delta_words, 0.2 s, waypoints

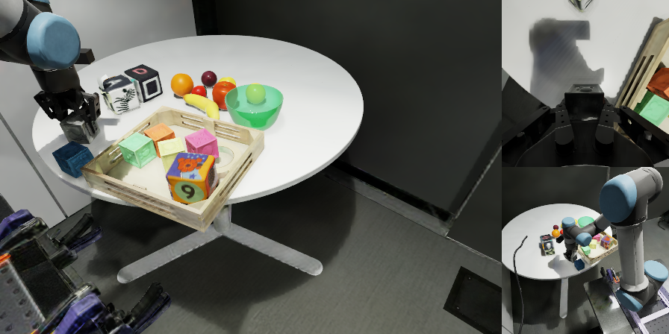R -405 409 606, 0 100 -1, 100 0 -10, 44. Camera 482, -1 67 75, 100 2 0

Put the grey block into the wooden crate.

R right 1 up 39 away 2 tipaway 1 close 40
